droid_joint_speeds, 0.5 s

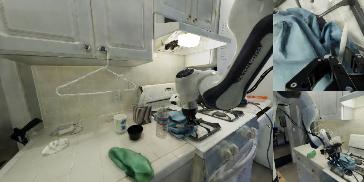R joints -4 16 -13 -137 -59 155 -17, 497 -186 55, 10 -46 -88, -82 46 -34, 23. Camera 253 339 350, 84 -52 -16, -53 -85 -4

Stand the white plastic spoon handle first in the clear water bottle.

[0.00, 0.00, 0.00, 0.00, 0.00, 0.00, -0.01, 1.00]
